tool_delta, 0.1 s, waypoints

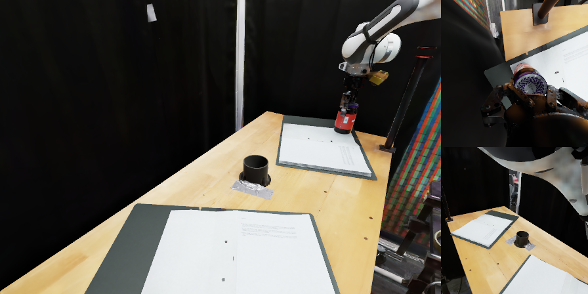R 540 378 954, -1 100 -1, -67 -1 -74, 71. Camera 474, 0 50 87, 100 1 0

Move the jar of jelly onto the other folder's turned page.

R493527452501501500459
